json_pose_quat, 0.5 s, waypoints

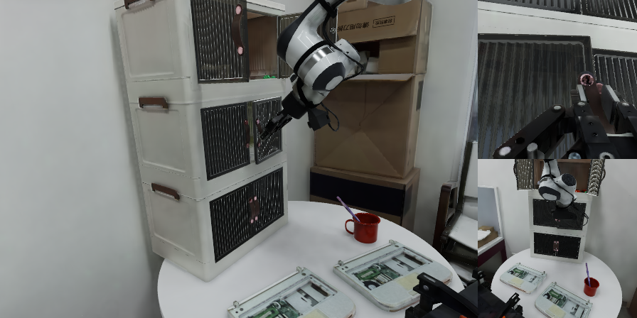R 735 -38 408, 64 35 -68, -47 88 2, 21. Camera 18 501 580, 82 -50 -26, -53 -84 -6
{"arm": {"position": [0.735, -0.038, 0.408], "rotation": [0.383, -0.218, 0.891, 0.105], "gripper": 0.021}}

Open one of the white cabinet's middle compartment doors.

{"arm": {"position": [0.679, -0.094, 0.414], "rotation": [0.359, -0.336, 0.859, 0.141], "gripper": 0.000}}
